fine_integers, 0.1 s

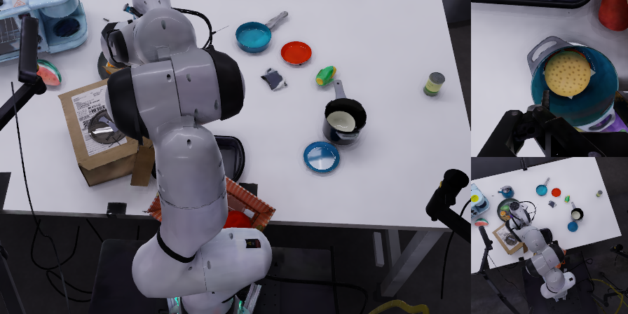R 581 158 123, 0 0 -100, -4 100 0, 71. Camera -352 -80 1293, 52 3 -86, 5 -100 0
58120,15804,12339,-652,31382,-64,7084

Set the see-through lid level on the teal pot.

55424,18196,14844,-3341,31217,53,3656
